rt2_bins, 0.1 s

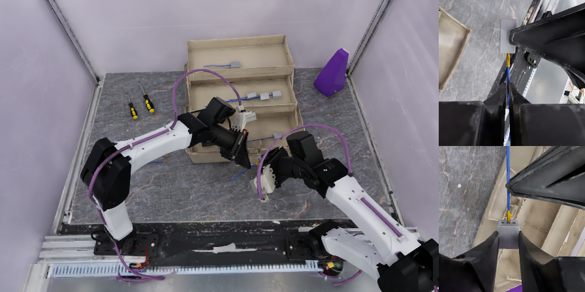R 230 -131 170, 33 66 -67, 58 42 70, 24. L 220 -79 171, -12 -80 -58, -56 -43 71, 1. Camera -166 -18 943, 50 3 -86, 2 -100 -2

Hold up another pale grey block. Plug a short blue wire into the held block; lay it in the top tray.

0 128 128 128 128 128 128 255 128 128 128 128 128 128 255
